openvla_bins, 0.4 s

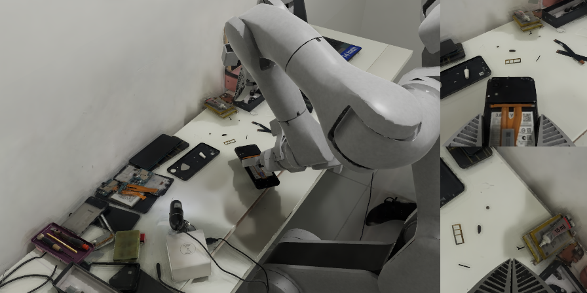R 58 -153 1472, -24 60 76, -19 -80 57, 0. L 104 41 1316, -35 12 93, 92 -14 37, 66. Camera 926, -1 -78 -63

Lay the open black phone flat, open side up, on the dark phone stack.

128 128 128 128 128 128 0 87 118 139 129 150 144 126
